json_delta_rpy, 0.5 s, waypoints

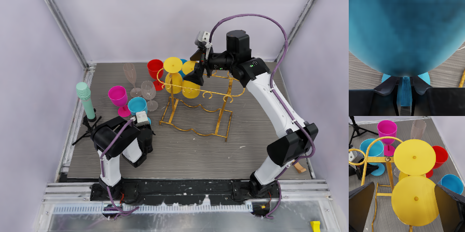R 376 -22 371, 31 91 -27, 95 -28 12, 87. L 331 200 48, 97 21 -15, 21 -98 2, 9. Camera -170 25 965, 50 2 -87, -1 -100 -2

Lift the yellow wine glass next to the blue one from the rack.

{"right": {"position": {"x": 12.0, "y": -8.6, "z": 5.3}, "rotation": {"roll": 0.2, "pitch": 1.1, "yaw": -2.5}}, "left": {"position": {"x": -7.9, "y": 8.8, "z": -7.8}, "rotation": {"roll": 1.4, "pitch": 0.6, "yaw": 1.4}, "grip": 0.00}}
